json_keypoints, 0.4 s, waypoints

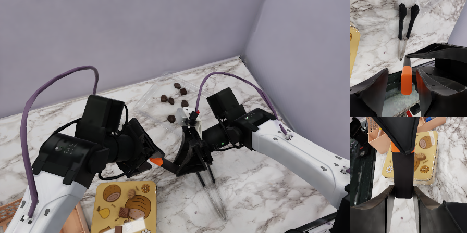R 307 -83 199, -5 97 -25, 92 -6 -39, 27. L 335 -25 238, 24 -51 -82, 18 -81 56, 46. Camera 122 -9 765, 50 -18 -85, -33 -94 0
{"right": {"points": [312.1, -198.7, 229.3, 284.9, -81.3, 208.5, 328.3, -84.0, 189.8]}, "left": {"points": [306.0, 36.2, 336.4, 341.1, -52.0, 255.9, 329.5, 1.5, 219.3]}}

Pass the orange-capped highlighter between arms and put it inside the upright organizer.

{"right": {"points": [311.7, -199.5, 228.9, 290.9, -82.5, 204.9, 321.6, -84.5, 192.0]}, "left": {"points": [298.9, 31.8, 334.3, 334.5, -56.9, 254.6, 323.5, -3.5, 217.6]}}
